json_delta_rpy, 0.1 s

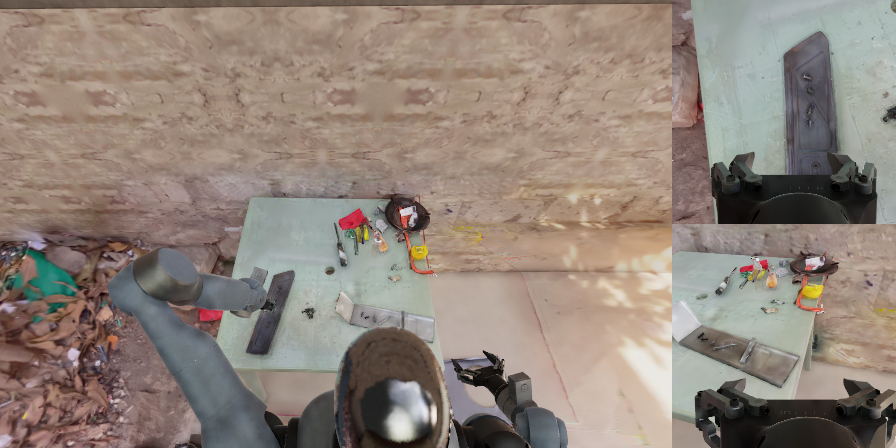R 292 -326 176, 77 23 -59, 25 -97 -4, 103. L 485 345 117, 36 11 -93, -22 -96 -19, 82. Camera -84 56 1256, 64 1 -77, 1 -100 -1

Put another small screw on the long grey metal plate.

{"left": {"rotation": {"roll": 0.1, "pitch": 0.1, "yaw": 0.2}, "grip": 1.00}}
